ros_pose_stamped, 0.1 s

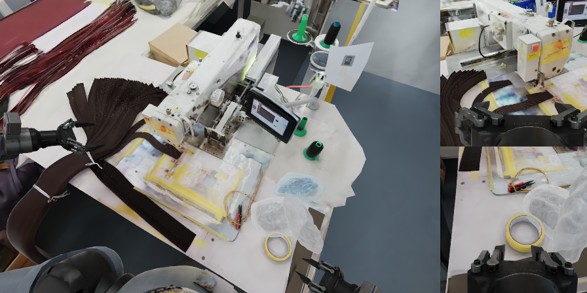R 264 -215 80, 14 63 -76, 98 -20 2, 42. L 305 578 211, 73 -38 -56, -47 -88 -1, 103. Camera 130 1 862, 44 24 -87, 47 -88 0
right_pose: {position: {x: 0.2644, y: -0.2154, z: 0.0804}, orientation: {x: -0.726, y: -0.596, z: -0.271, w: 0.211}}
right_gripper: {position: 0.0424}
left_pose: {position: {x: 0.3046, y: 0.5777, z: 0.2108}, orientation: {x: 0.856, y: -0.217, z: 0.457, w: 0.109}}
left_gripper: {position: 0.1032}

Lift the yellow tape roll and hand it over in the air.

right_pose: {position: {x: 0.2617, y: -0.1952, z: 0.0727}, orientation: {x: -0.713, y: -0.615, z: -0.257, w: 0.218}}
right_gripper: {position: 0.0418}
